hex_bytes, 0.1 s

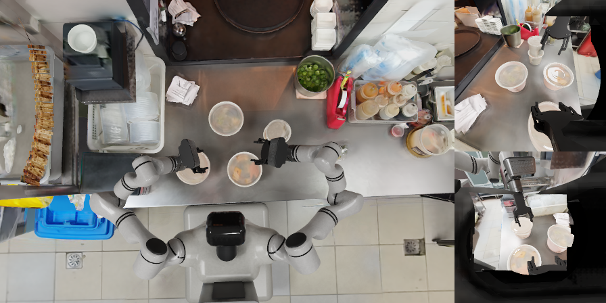R 118 1361 133, -62 78 11, 16 0 99, 62. L -88 1396 102, 50 85 14, 28 -1 -96, 62. Camera 1537, 1 100 10, 100 -1 0

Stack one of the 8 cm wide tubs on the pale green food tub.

85C78E89D8117E57E600075E8157B080A7D07E1000
